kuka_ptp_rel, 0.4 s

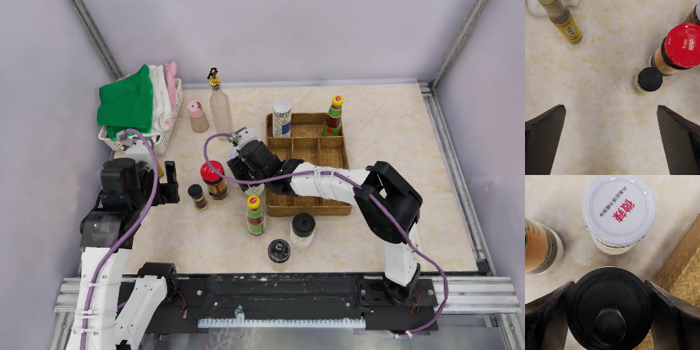R joints 55 111 77 -5 16 10, 333 89 88, 64 45 -63, 59 -81 2, 64. L joints -3 38 53 -50 -2 -1, 217 305 230, 82 1 -58, 0 -100 -1, 88. Camera -175 13 952, 50 4 -87, 1 -100 -4

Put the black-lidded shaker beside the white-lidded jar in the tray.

R: PTP_REL {A1 0.02, A2 0.08, A3 0.12, A4 -0.10, A5 0.01, A6 -0.03}
R: GRIP(23.1)
